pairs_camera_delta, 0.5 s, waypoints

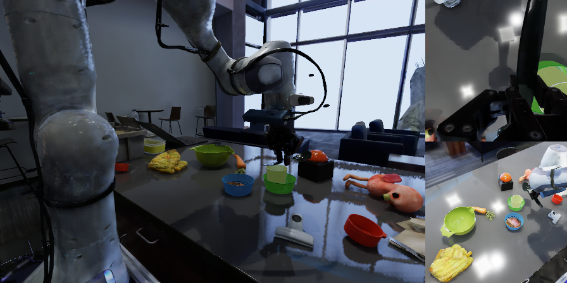R 224 60 652, 15 95 28, -55 -15 82, 21. Camera 345, -2 -98 -21

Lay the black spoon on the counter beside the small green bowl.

position x=+117 y=+85 z=+11 rotation rx=+1.6 ry=-0.6 rz=-2.4 grip=-21
